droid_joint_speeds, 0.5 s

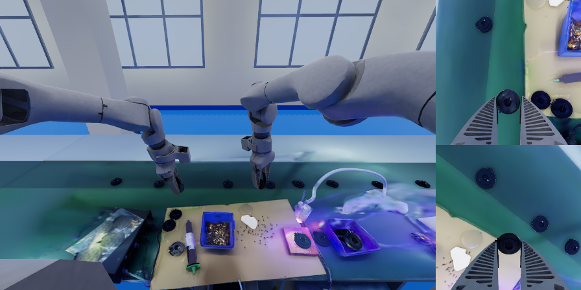R joints 18 4 -148 -37 110 -67 27, 369 -162 98, 8 -12 -99, 60 -78 15, 47. L joints -17 48 118 -96 -37 40 -43, 344 200 93, 21 -13 -97, -98 -9 -20, 47. Base. Camera -244 25 602, 89 0 -46, 0 -100 0

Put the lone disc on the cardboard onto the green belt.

[-0.15, -0.17, 0.28, -0.12, 0.11, 0.58, -0.83, 0.75, 0.43, -0.45, -0.45, 0.97, -0.39, 0.21, 0.48, 0.75, 0.000, 0.000, 0.000]
